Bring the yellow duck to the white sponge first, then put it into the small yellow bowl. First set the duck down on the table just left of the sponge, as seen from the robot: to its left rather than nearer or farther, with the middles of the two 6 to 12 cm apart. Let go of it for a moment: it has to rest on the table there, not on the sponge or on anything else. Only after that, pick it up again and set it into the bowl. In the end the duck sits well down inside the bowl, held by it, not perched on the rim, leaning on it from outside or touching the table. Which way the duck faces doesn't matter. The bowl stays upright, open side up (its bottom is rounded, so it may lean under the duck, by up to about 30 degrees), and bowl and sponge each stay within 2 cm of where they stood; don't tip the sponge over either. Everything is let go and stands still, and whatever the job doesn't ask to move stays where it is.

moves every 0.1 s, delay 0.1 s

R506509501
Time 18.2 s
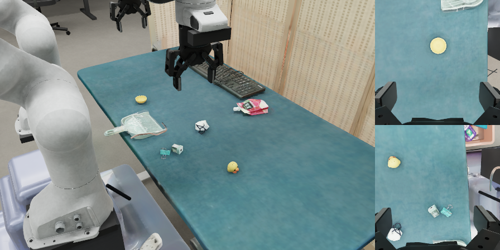C535 R507592425500600500411500455085e402508371 L451593537502600498412501453085e346508482

R512519502
R519532503
R524544502
R524545501
R526547500498500503500
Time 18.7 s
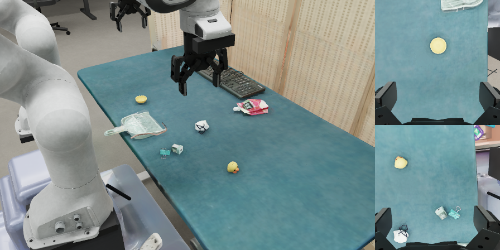C535 R511596427503600502410503456085e404507372 L451593537502600498412501453085e346508482

R528547500498499503500
R528547500498498502500
R529548500498498502500
R529549500498498502500
R529548500498498502500
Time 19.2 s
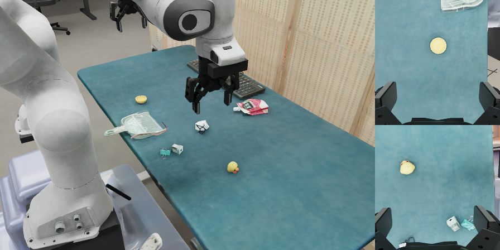C535 R520612428502600502410502457085e421501380 L451593537502600498412501453085e346508482

R529548500498498502500
R529549500498498502500
R529548500498498502500
R527550500498498502500
R527552501498499502500
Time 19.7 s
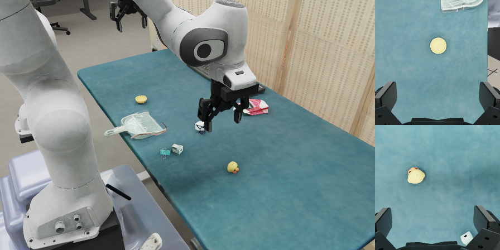C535 R528628429502600502410502456085e438500388 L451593537502600498412501453085e346508482

R525552501
R522554501
R520554501
R518552500
R514540500
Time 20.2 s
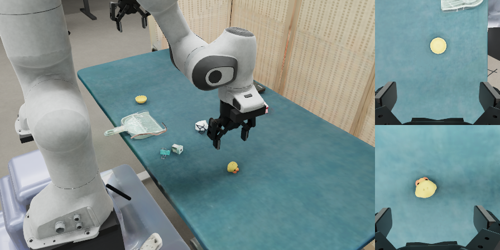C535 R534644430501600500410501456085e455503396 L451593537502600498412501453085e346508482

R511536500
R508531500
R506528500
R505526500
R504523500
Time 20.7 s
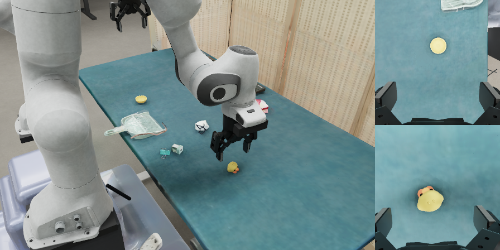C535 R537655430501600499410500456085e465507401 L451593537502600498412501453085e346508482

R504521500
R504519500
R504519500
R504519501
R503518501
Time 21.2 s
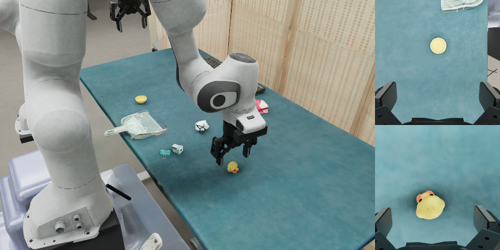C535 R537659430501600499410500456085e469509403 L451593537502600498412501453085e346508482

R503515501
R503513501
R503510501
R503509501
R502508501
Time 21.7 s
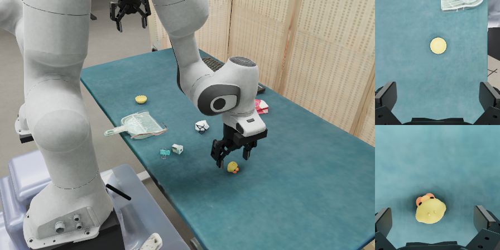C535 R537661430501600499410500456085e471510404 L451593537502600498412501453085e346508482

R502509501
R502508501
R501507502
R501504502
R500501502
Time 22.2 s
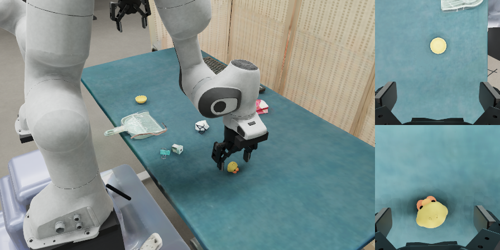C535 R538663430500600500410500456085e473511405 L451593537502600498412501453085e346508482

hold
R499497500
R499497500
R499497499
R499497499
R499497499
R499497500
R499497500
R499497500
R499497500500500500460
R499497500500500500460
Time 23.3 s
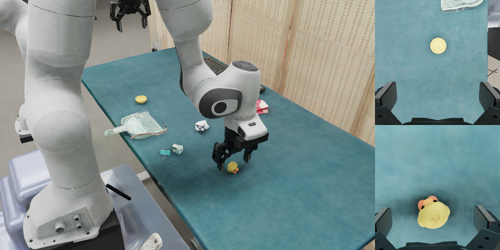C535 R538664430500600500410500456085e474511405 L451593537502600498412501453085e346508482

R499498500500500500460
R498498500500500500460
R498499499500500500460
R497500499500500500460
R497500499500500500468
